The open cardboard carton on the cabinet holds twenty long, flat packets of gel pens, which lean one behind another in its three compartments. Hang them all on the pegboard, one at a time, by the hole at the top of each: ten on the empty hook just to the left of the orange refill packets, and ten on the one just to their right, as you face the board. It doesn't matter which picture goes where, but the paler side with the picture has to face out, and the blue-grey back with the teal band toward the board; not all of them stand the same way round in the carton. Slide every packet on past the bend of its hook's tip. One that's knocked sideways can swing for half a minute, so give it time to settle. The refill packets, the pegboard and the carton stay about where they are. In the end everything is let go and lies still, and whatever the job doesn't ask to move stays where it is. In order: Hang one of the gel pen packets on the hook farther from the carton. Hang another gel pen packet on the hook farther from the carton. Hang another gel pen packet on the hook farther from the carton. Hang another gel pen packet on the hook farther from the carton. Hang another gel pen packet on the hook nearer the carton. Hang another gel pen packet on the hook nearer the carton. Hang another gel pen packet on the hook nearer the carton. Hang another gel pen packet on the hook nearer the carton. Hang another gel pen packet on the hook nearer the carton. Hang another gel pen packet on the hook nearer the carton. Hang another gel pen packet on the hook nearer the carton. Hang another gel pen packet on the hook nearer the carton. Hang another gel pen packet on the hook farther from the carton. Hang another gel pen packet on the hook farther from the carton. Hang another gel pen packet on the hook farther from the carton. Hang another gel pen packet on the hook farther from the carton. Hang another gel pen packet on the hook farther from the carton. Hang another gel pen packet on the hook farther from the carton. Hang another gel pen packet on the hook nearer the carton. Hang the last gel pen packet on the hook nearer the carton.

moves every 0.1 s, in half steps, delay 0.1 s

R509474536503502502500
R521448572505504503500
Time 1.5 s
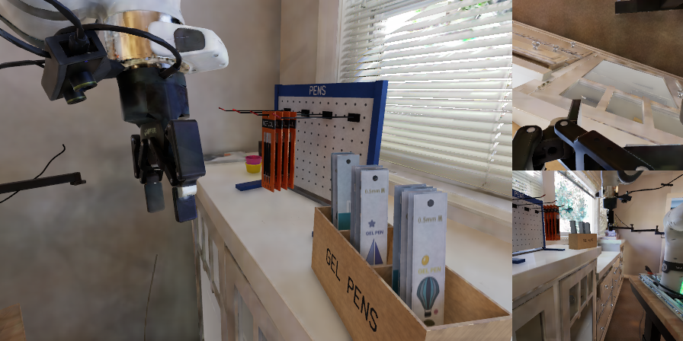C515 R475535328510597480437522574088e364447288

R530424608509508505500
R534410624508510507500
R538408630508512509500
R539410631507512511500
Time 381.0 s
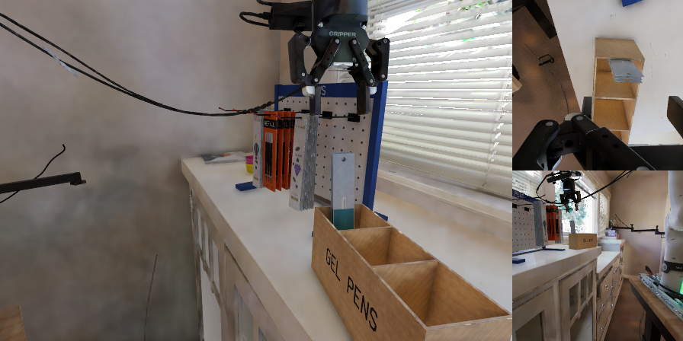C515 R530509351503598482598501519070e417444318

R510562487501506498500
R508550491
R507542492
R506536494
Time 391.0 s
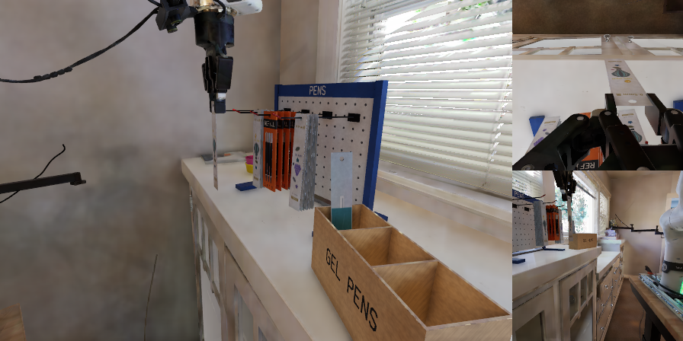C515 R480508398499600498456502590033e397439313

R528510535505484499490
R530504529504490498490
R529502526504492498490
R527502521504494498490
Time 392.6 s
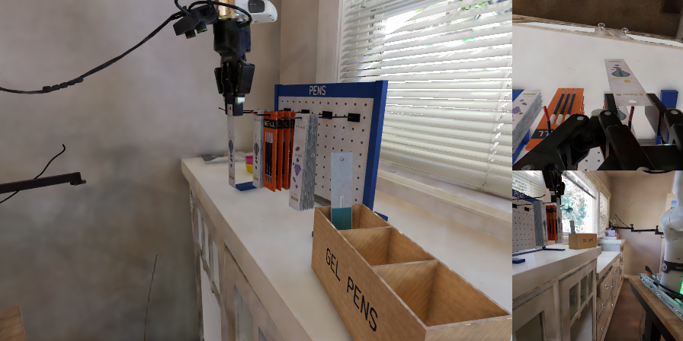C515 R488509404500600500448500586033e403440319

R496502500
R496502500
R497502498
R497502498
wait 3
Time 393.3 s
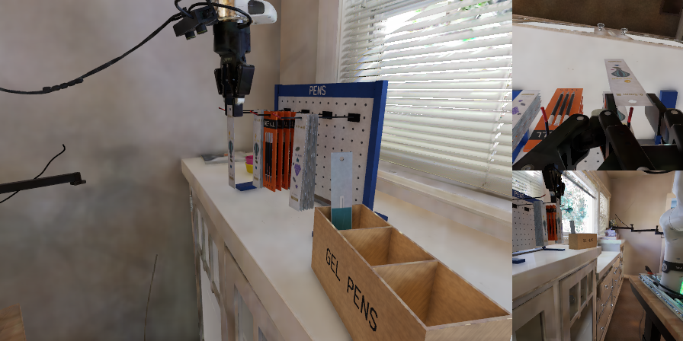C515 R488509405500600500448500586033e403440319

hold
R503498502
R509498505
R514498508
R514498508
R511498509
R511498509
R509498508
R509498508
R509498508
R509498508
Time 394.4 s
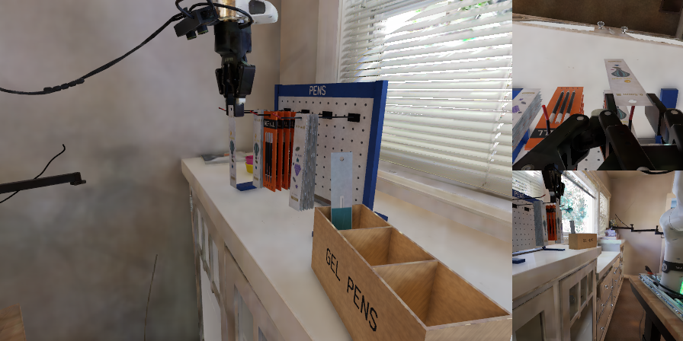C515 R488509405500600500449500586033e404441319

R508498507
R505498503
hold
R498498496
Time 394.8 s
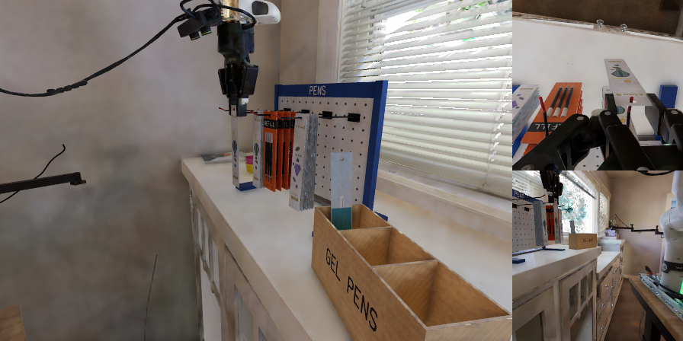C515 R490509406500600501448500586033e405441320

R496498495
R496496495
R496498495
R498498496
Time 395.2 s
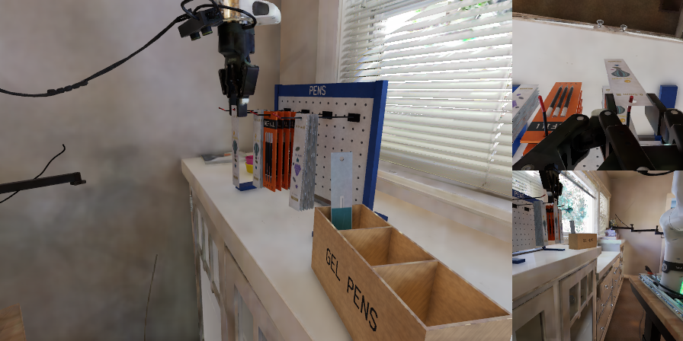C515 R490509406500600500448500586033e405441321

R498498496
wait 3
R504504500
R511508504
R517512507
R522514513
R528516516
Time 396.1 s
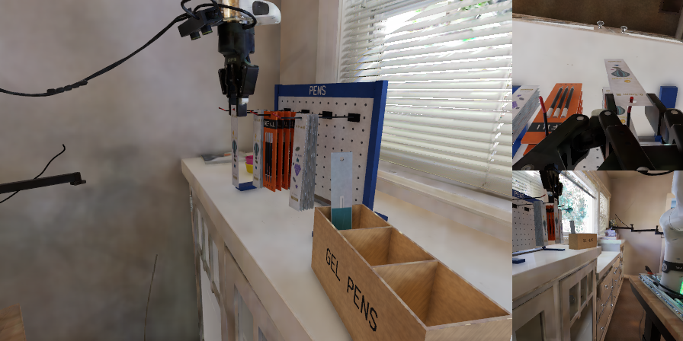C515 R490509406500600500448500586033e405441321

R532514516
R534512517
R532510516
R532508516
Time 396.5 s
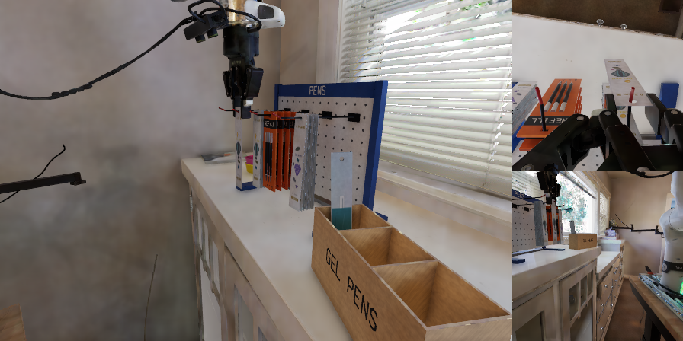C515 R492511408499600500448500586033e408442323

R532506516
R527506513
R523506509
R518506506
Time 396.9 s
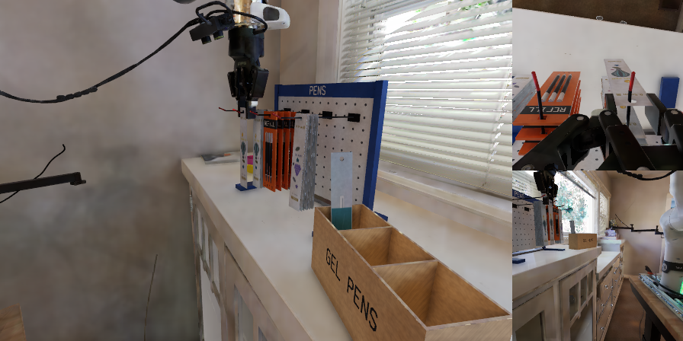C515 R495511410500600500448499586033e410443324

R512506503
R511506502
R511506502
R509506501
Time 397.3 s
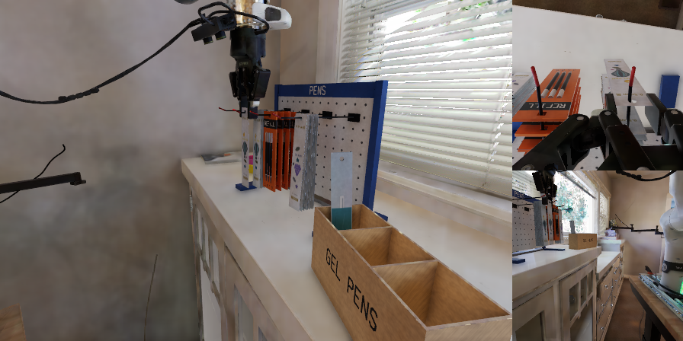C515 R495511410500600501448499586033e410443325

R509506501
R504504500
hold
hold
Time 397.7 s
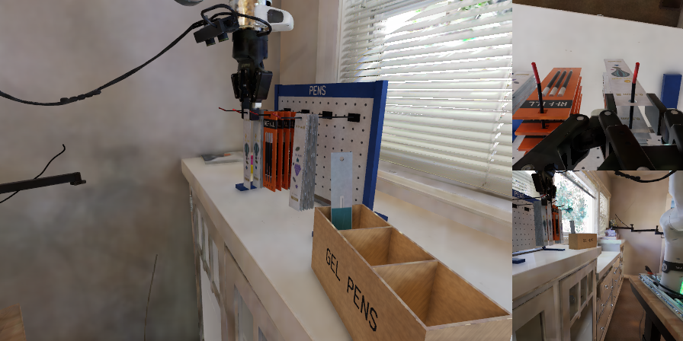C515 R496512410499600500448500586033e411443326

hold
hold
hold
R499500502500500500517
R500500500500500500517
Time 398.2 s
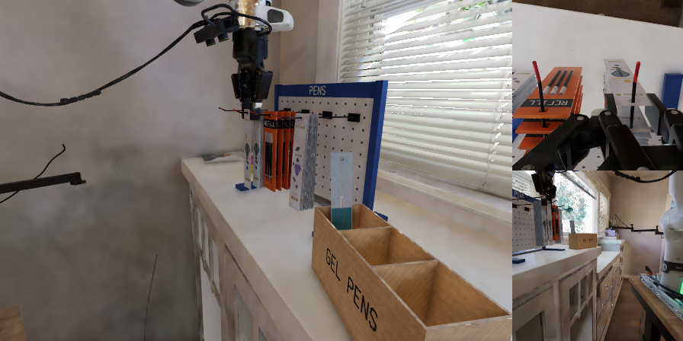C515 R496512410500600500448500586033e411443326

R500500500500500500517
R500500500500500500509
hold
hold
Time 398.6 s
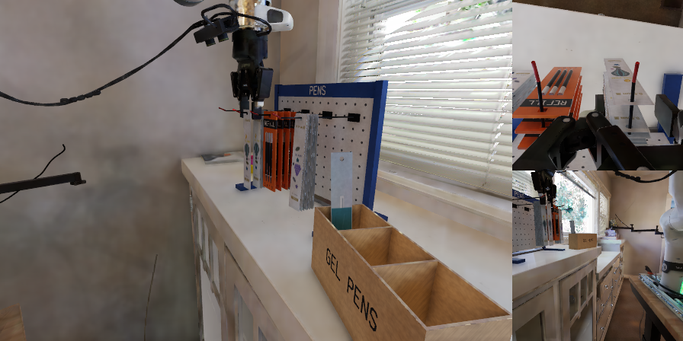C515 R496512410500600500448500585050e411443326

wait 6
R500480500
R500460500
R498434499
R498416496
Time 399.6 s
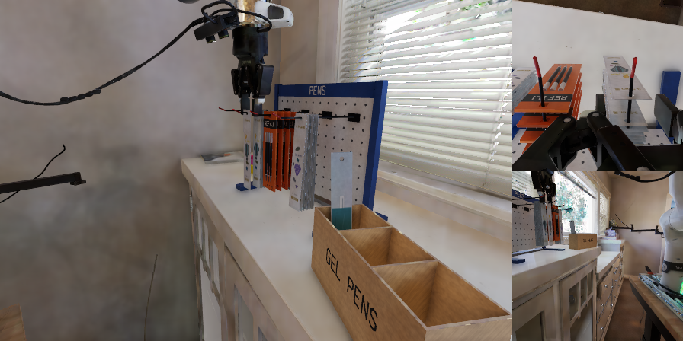C515 R497508411501600501448500586049e411443326

R503434479497516501521
R509460464497534498521
R514486448497548498519
R512498440494554499510
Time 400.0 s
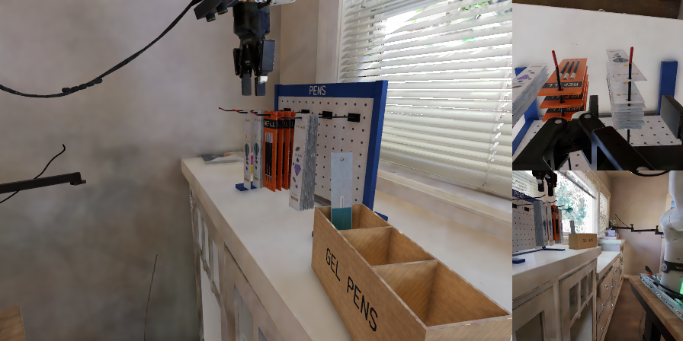C515 R499499408503600500458501591069e411443325

R506502434497558498500
R503502430497558498500
R500502428497558498500
R501502427498558496500
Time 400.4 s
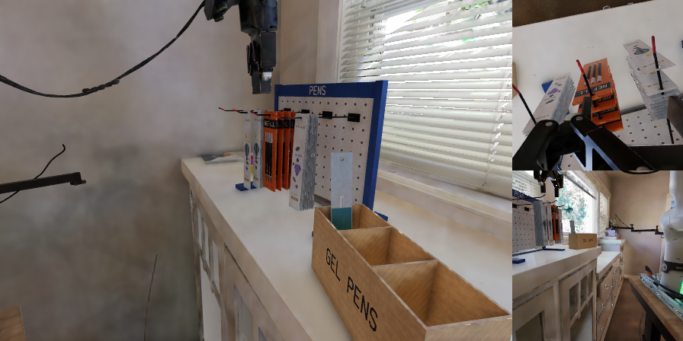C515 R503499400504600498485503599070e410442323

R500504428498560496500
R502504429498560496500
R502506429498560496500
R502506432496560495500
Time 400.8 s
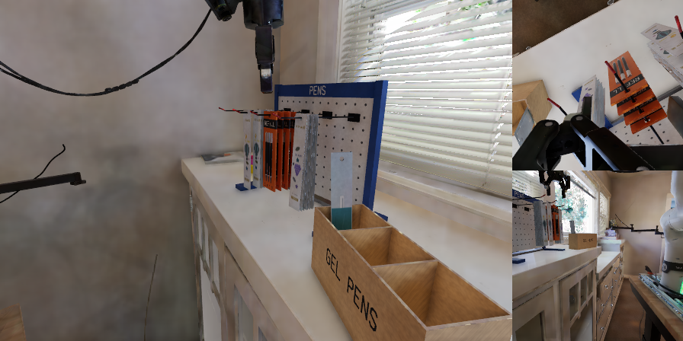C515 R506499391505600495513504599070e408442320

R502506432497560494500
R502506432499558495500
R501504434499558495500
R502504432499558495500
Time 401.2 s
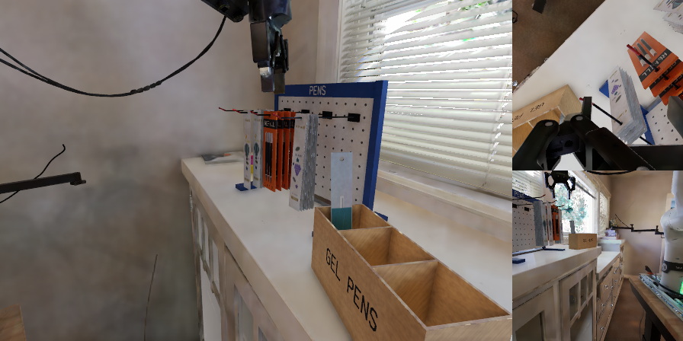C515 R509499382506599492541505591070e407441318

R502506432499560495500
R504508433498560496500
R504508433498560496500
R504510433498558496500
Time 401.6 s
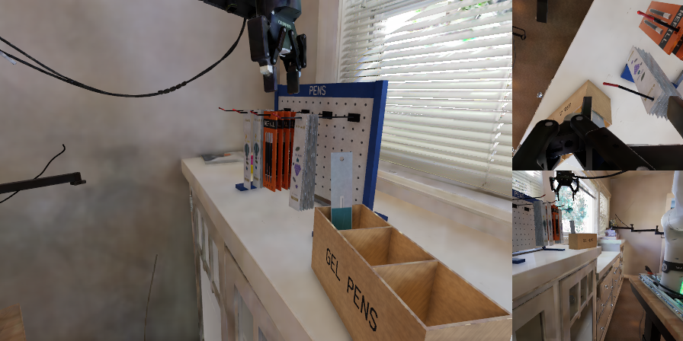C515 R512499373507599489565504576070e407441317

R504510433498558496500
R504512433498560496500
R507514432498560496500
R510516434498560496500
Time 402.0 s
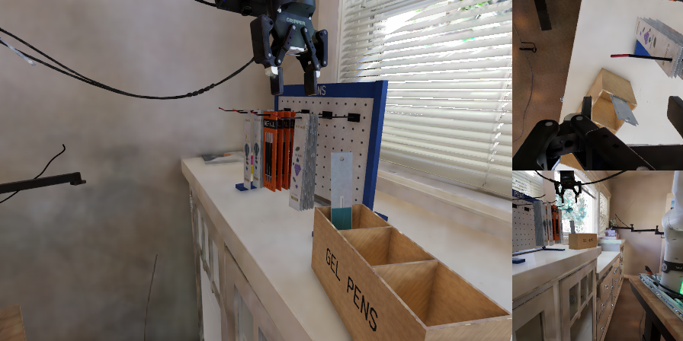C515 R516500365507599486584502554070e407441316

R520524433497558498500
R531532435497558498500
R545548447498548499500
R557560461498538499500
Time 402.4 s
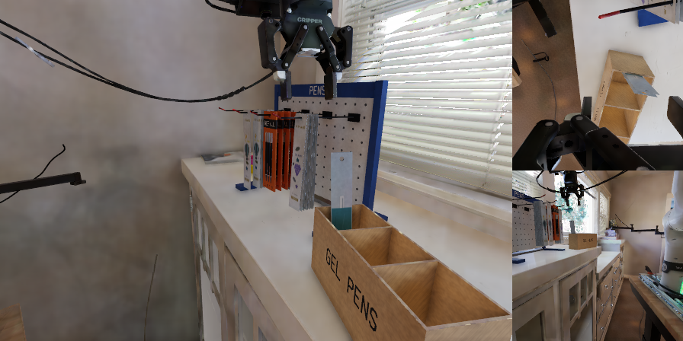C515 R521503355504598483596501529070e410441316

R568564475500528500500
R558566483500520500500
R545564489500514500500
R532556493503510499500
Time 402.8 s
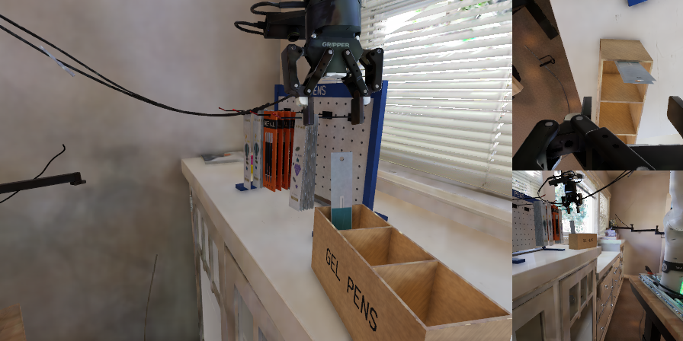C515 R529512351503598482598501519070e415443318

R520542498503508499500
R509536496503506499500
R502532497503506499500
R498532496
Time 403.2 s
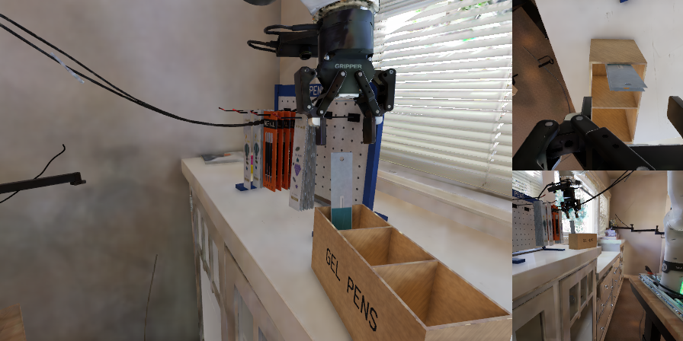C515 R532518350503598481598501518070e418444319

R496530495
R497530494
R495530493
R495530493
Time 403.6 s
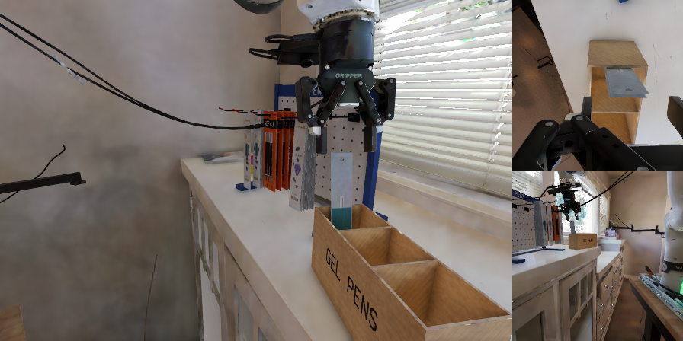C515 R532520350503598481598500518070e419444319

R494526494
R496520495
R495514497
R495512497
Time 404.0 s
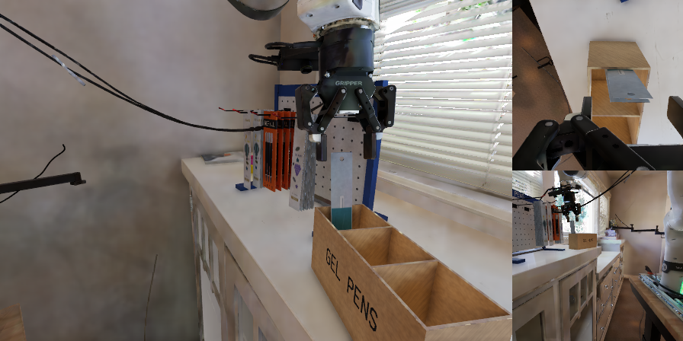C515 R532522350503598481598501518070e419444319

R495510497
R495510497
R495510497
R494506499
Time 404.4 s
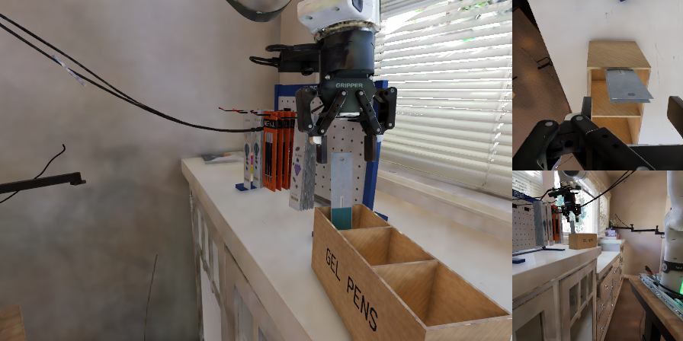C515 R532524349503598481599500516070e419444319

R494502503
R493498505
R494496506
R495494504
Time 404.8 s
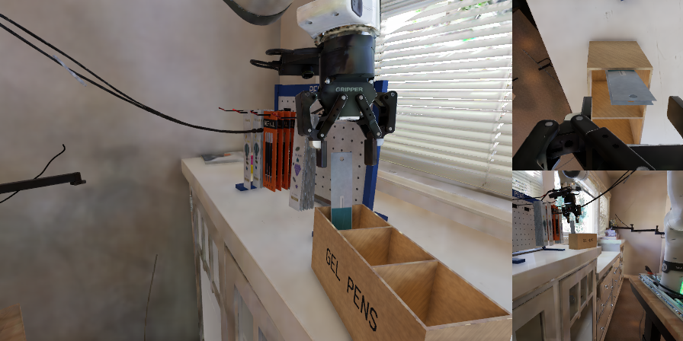C515 R532524349503598482599500516070e419444319

R497496501
hold
hold
hold
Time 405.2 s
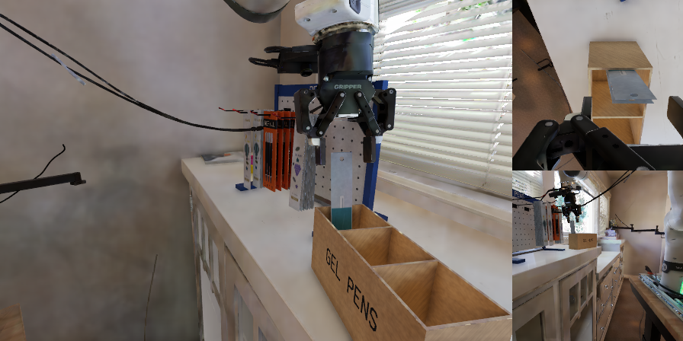C515 R532523349503598482599500516070e418444319

hold
hold
hold
hold
hold
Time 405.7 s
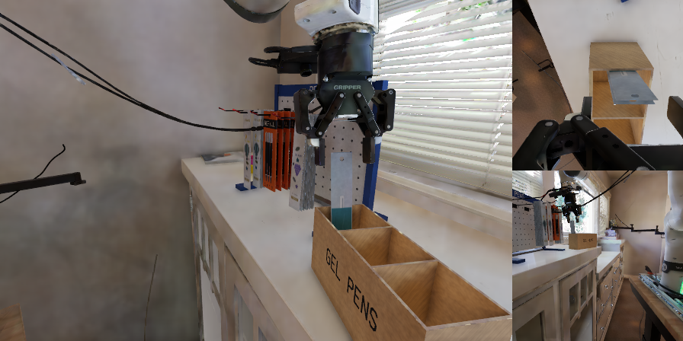C515 R532524349503598482599500515070e418444318

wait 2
R500500500500498500460
R500500500500498500460
R500500500500498500460
R500500500500498500460
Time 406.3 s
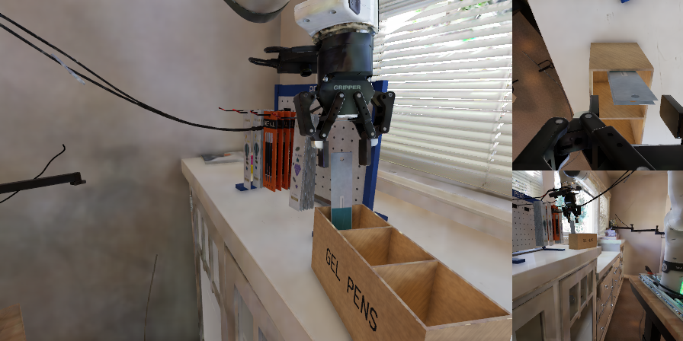C515 R532524349503598482599500515050e418444318

R500500500500498500470
R500500500500500500479
R500500500500500500486
R500500500500500500487
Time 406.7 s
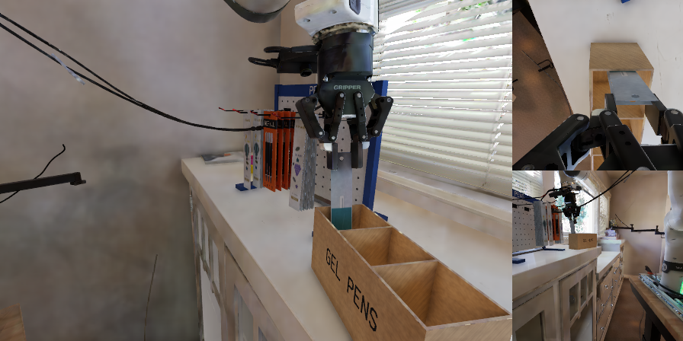C515 R532524349503598482599500516033e418444318

R500500500500500500487
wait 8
R501486498
R501474498
R501426503
R499382506
R496394507
R495426509
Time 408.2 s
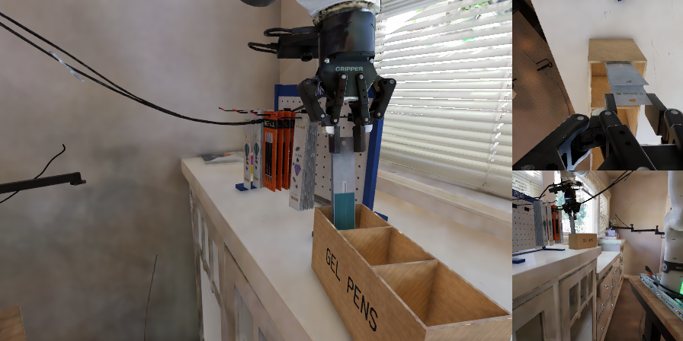C515 R532513349504598483599498516033e417444318

R496466507
R498492503
hold
R505502503
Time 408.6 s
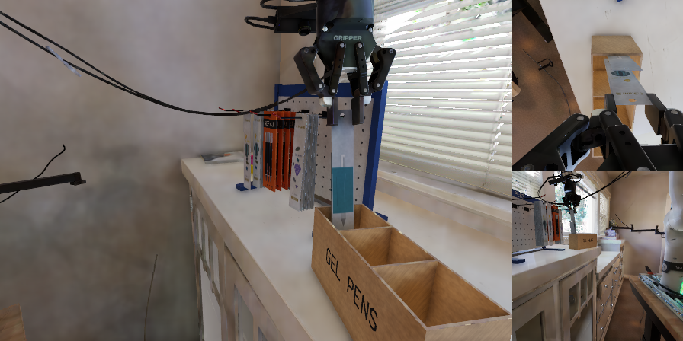C515 R531508350503598483599500516033e417444318

R506500501
R506500501
hold
hold
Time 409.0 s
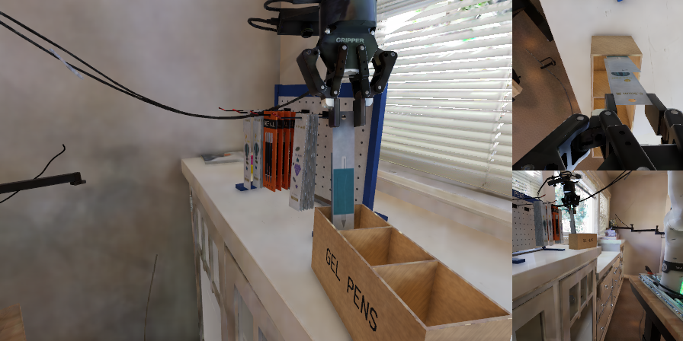C515 R532509350503598482599500516033e418444319

hold
hold
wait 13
R495454504
R495408509
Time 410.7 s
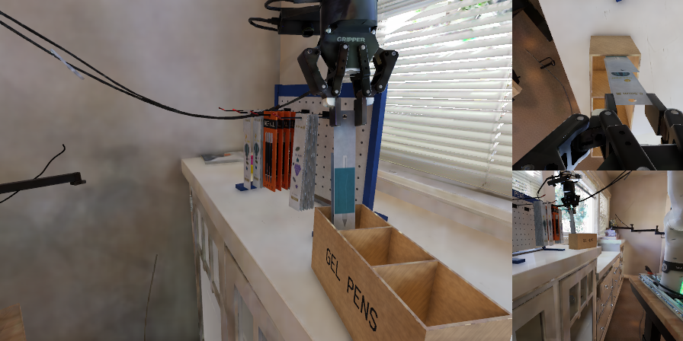C515 R532508350502598482599500516033e418444319

R471398506501488503490
R448406507501478503490
R441438505500476504490
R427464502500466504490
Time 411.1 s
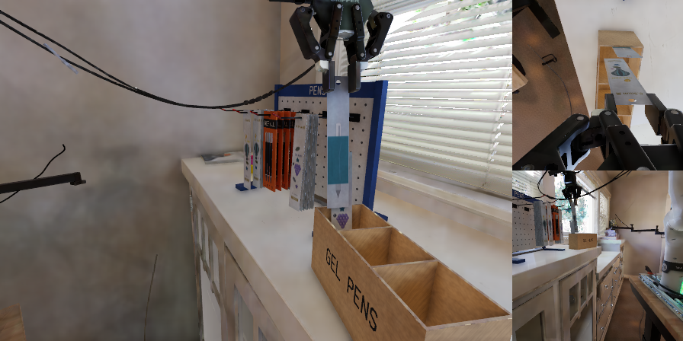C515 R526494350502598483597502522033e415443317

R419484497499458506490
R424502500499450506490
R430510501499448506490
R445518507500446504490
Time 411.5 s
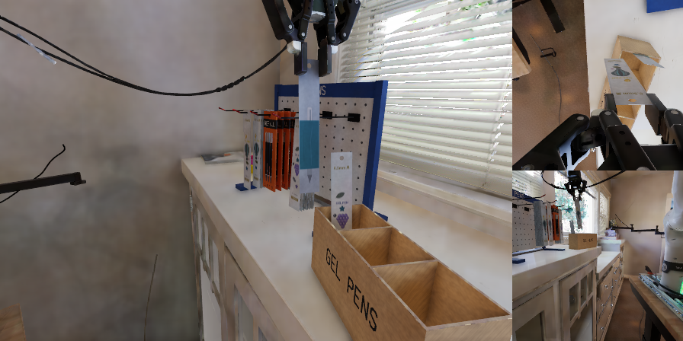C515 R516491350502599484590505543033e407441314

R461522512502444504490
R472526516503444502490
R479528520504444500490
R481528524506444501490
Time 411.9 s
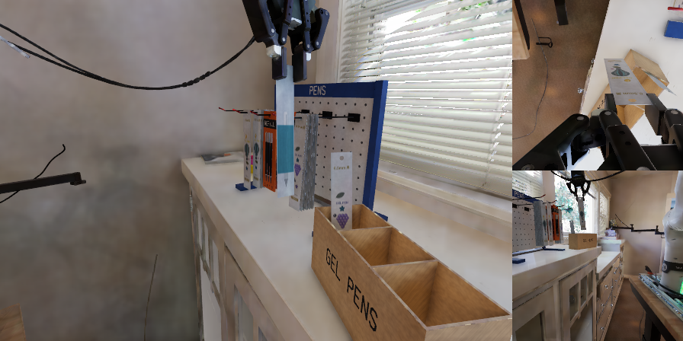C515 R510494351502599485575508566033e402440311

R480526526506442501490
R480524526506442501490
R480524526506444501490
R482524527508444502490
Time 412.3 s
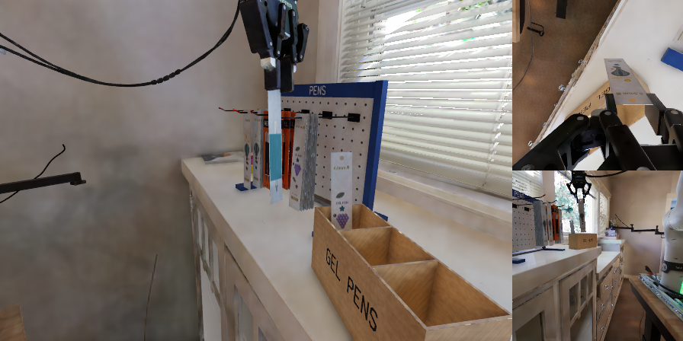C515 R507497354503599487553509584033e399439309

R483524525508444502490
R484524523509444501490
R484522523509444501490
R484522523506444501490
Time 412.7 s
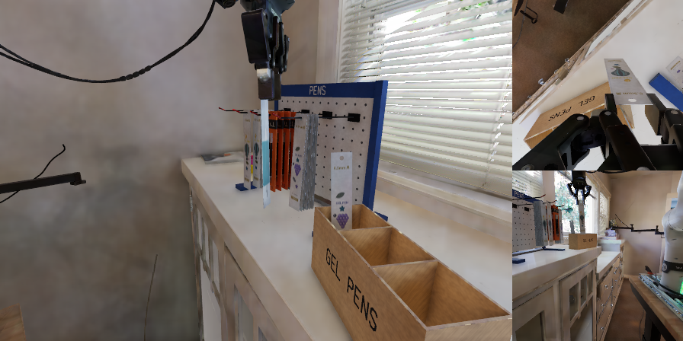C515 R504500357503600491528508596033e396439308

R483522525506444501490
R487522527506444501490
R488524528508444502490
R491524527508444502490
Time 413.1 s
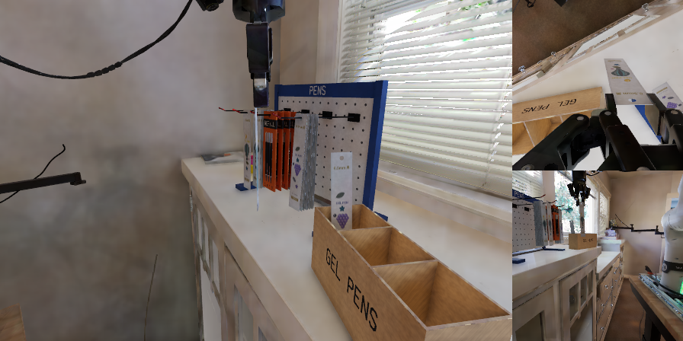C515 R501503360502600493500507600033e395439306

R491522527508444502490
R495522529509444501490
R496520530509444501490
R507520536509446501490
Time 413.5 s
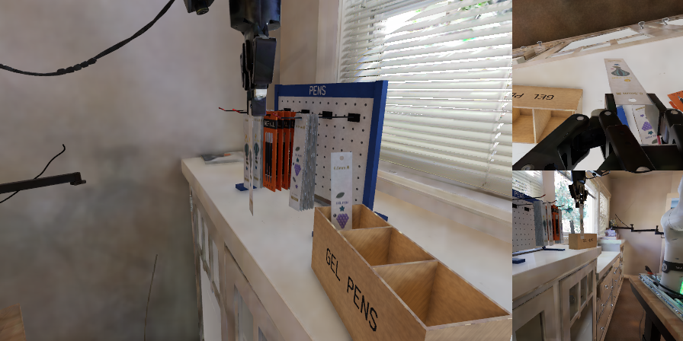C515 R500506364500600496472503596033e395439306

R515520539506448501490
R518516533504462500490
R529512530503476499490
R536508530504486498490
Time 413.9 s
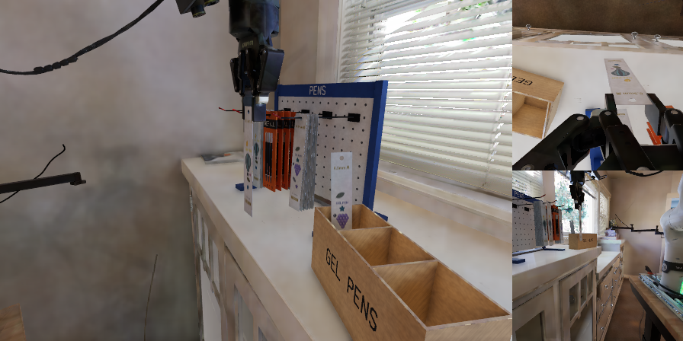C515 R499509367499600498453501588033e396439306

R541502529504492498490
R543500530502494497490
R542498527502494497490
R541498529
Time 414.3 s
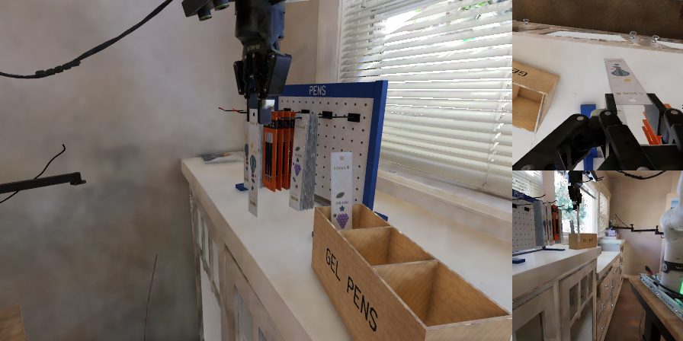C515 R502509368499600499450500587033e398439308

R541498529
R538500527
R534500522
R528500519
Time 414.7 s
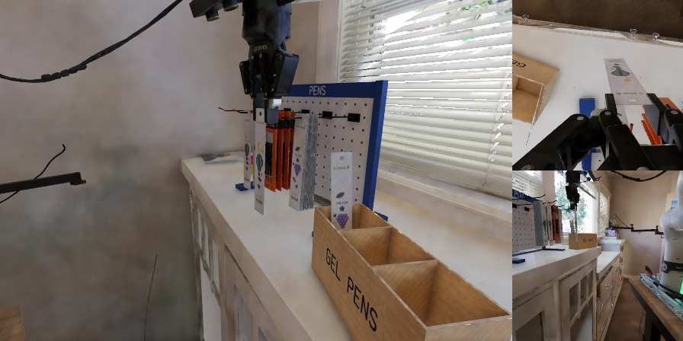C515 R504509370499600499449500586033e401439310

R525498517
R521498515
R520498517
R518500513
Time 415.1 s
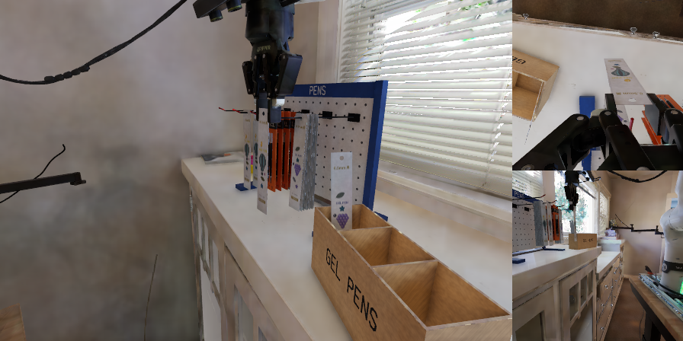C515 R505509371500600499449500586033e402440311

R513502510
R509502505
hold
hold
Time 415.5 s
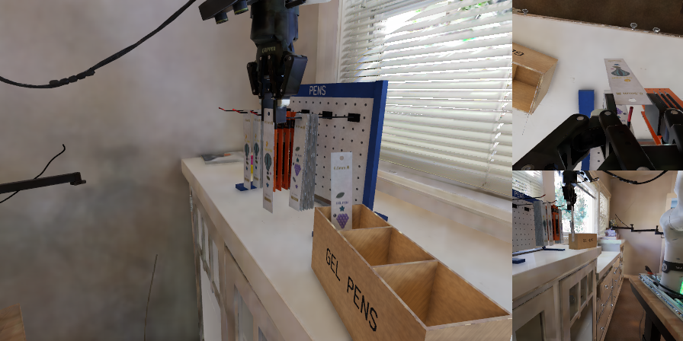C515 R507509372500600500449500586033e403440312

hold
R497498498
R497498498
R497498498
R497500498
R497500498
R497500498
R497500498
R497500498
R497500498
R497500498
R497500498
R497500498
R497500498
R497502498
R497502498
R497502498
hold
